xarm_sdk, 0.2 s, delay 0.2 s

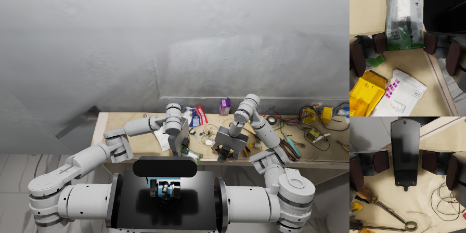R 354 -307 17, 0 0 -100, 45 89 0, 44. L 365 -57 20, -6 -11 -99, -88 47 0, 62. Camera -114 -38 1245, 51 3 -86, 2 -100 -2
right.set_servo_cartesian([354.4, -306.8, 17.4, -179.7, 0.1, 153.5])
right.set_gripper_position(373)
left.set_servo_cartesian([364.8, -56.6, 19.6, 180.0, -7.4, -118.3])
left.set_gripper_position(516)

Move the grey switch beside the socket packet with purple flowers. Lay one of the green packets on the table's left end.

right.set_servo_cartesian([354.7, -306.4, 18.8, -180.0, 0.1, 153.4])
right.set_gripper_position(377)
left.set_servo_cartesian([364.8, -56.4, 19.3, 180.0, -7.3, -118.3])
left.set_gripper_position(573)
